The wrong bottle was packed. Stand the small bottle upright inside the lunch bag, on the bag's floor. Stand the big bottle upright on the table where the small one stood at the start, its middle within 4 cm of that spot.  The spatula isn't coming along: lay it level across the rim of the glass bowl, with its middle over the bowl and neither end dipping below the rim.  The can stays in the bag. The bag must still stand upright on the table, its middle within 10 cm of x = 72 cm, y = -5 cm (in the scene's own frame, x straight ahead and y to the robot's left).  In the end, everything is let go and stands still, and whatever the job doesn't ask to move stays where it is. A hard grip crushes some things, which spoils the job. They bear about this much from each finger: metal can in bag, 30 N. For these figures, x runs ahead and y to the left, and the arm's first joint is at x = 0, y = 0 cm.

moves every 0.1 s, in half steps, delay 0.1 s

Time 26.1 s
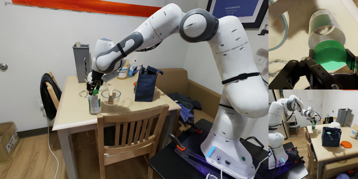C524 R439600445473596510459498409058e558495394

R518498497506498501490
R516498498506498501490
R516498498506498501490
R516498498506498501490
R516498498
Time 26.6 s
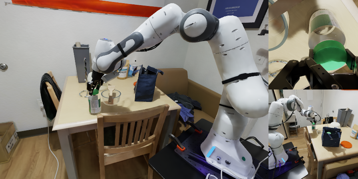C524 R439600445472596510459498409058e558494394

R514498499
R511498502
R507498502
R502498503
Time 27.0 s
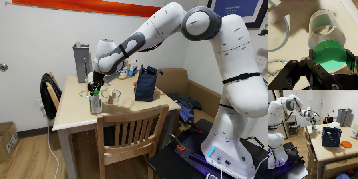C524 R441600444472595512460500408058e559493393

R498498504
R496498505
R496498505
R495498504
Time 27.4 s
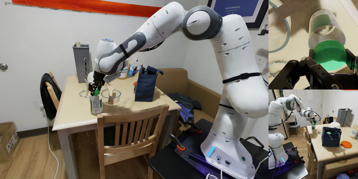C524 R442600444472595512460500408058e559493393

R494498502
R496498501
R496498501
R496498501
R496498501
R496498501500500500522
R498500501500500500522
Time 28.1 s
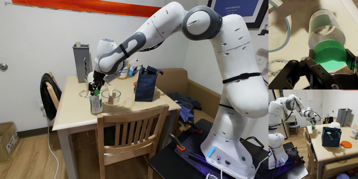C524 R442600444472595512460500408058e559493393

R498502501500500500522
R500502500500500500515
R500504500499500498507
hold
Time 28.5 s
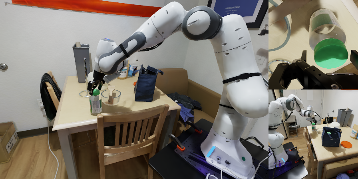C524 R441599445472595512460500408080e559493393

hold
hold
hold
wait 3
R502490499
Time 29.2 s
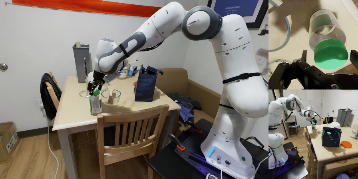C524 R442599444472595512460500408080e559493393

R506478498
R521442494
R534412492
R568390514500506500500
